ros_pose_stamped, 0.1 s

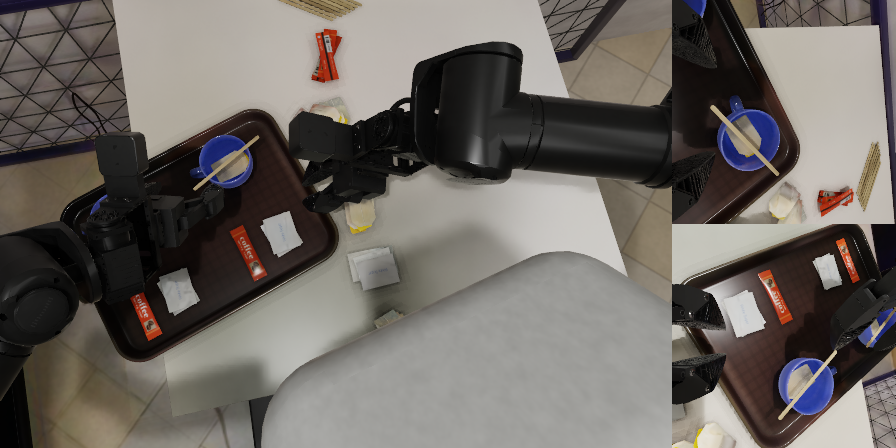R 367 57 109, 5 53 -84, 99 -14 -3, 23. L 407 241 109, 55 -16 -82, -20 -98 5, 81. Camera 163 45 875, 19 -3 -98, -16 -99 0
right_pose: {position: {x: 0.3673, y: 0.0565, z: 0.1087}, orientation: {x: -0.726, y: -0.628, z: -0.202, w: 0.193}}
right_gripper: {position: 0.0232}
left_pose: {position: {x: 0.4069, y: 0.2410, z: 0.1089}, orientation: {x: 0.949, y: -0.086, z: 0.297, w: 0.055}}
left_gripper: {position: 0.0814}

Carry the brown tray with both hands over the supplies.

right_pose: {position: {x: 0.3510, y: 0.0557, z: 0.1077}, orientation: {x: -0.706, y: -0.651, z: -0.202, w: 0.192}}
right_gripper: {position: 0.0238}
left_pose: {position: {x: 0.4245, y: 0.2244, z: 0.1094}, orientation: {x: 0.944, y: -0.127, z: 0.298, w: 0.063}}
left_gripper: {position: 0.0816}
